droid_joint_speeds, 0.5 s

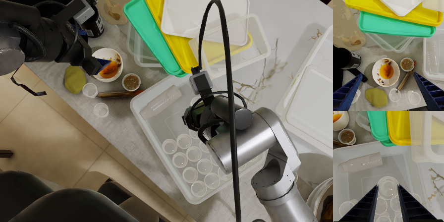R joints -50 -32 43 -111 -48 80 -80, 385 18 107, 28 45 -85, 85 -53 0, 40. L joints -3 38 25 -138 53 101 86, 345 312 178, 55 -16 -82, -27 -96 1, 103. Camera 186 -15 821, 19 13 -97, 57 -82 0

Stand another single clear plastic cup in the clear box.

[-0.07, 0.17, 0.06, 0.27, 0.07, -0.10, -0.06, 0.64, 0.00, 0.00, 0.00, 0.00, 0.00, 0.00, 0.00, 0.00]
